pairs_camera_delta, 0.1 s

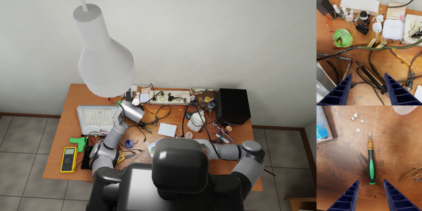R 159 322 1156, -3 30 95, 98 -16 8, 46. L -162 21 1192, -10 -7 99, 99 -14 9, 59. Camera 1246, 0 -44 -90

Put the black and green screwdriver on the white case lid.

R: position x=+1 y=+13 z=+25 rotation rx=+2.5 ry=-1.0 rz=-0.6 grip=-1 | L: position x=-13 y=-18 z=+19 rotation rx=-2.6 ry=-0.7 rz=-0.1 grip=-33
